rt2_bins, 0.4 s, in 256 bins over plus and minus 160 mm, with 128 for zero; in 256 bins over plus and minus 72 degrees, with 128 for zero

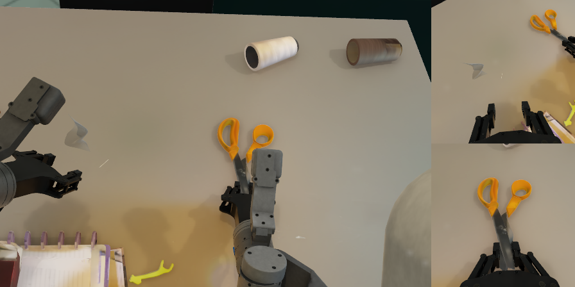R 494 11 13, 86 -9 -50, -10 -99 0, 18. L 447 302 153, 59 -42 -69, -57 -82 1, 41. Camera -1 194 854, 57 -13 -81, -8 -99 11

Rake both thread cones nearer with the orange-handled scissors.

0 139 120 163 111 130 137 255 128 128 128 128 128 128 108
